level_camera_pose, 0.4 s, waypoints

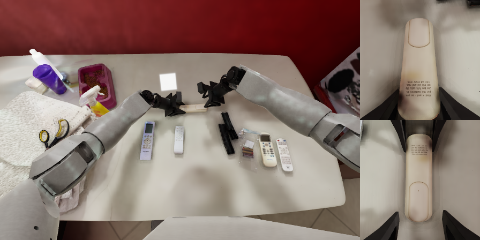R 123 741 456, -50 87 -1, -7 -3 100, 49. L 13 798 449, 82 57 7, 5 5 -100, 44. Base. Head 0 64. Camera 811, 0 90 43, 100 0 0
R531685364450587499493497600049 L503700362582557507505505400044 B500500500 E500500

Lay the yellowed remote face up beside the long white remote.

R530685363449586498493499600076 L503700362582557507505505400000 E500501
